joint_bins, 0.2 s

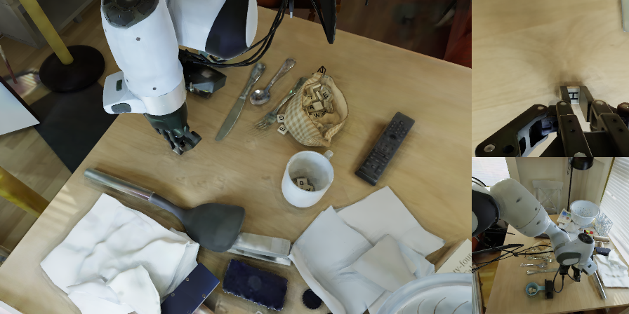R joints 0 44 -12 -105 13 148 18, 623 -125 15, 0 0 -100, 60 80 0, 17. Camera 961 -1 596, -47 0 -88, 0 100 0

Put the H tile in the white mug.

129 123 127 126 127 125 129 1
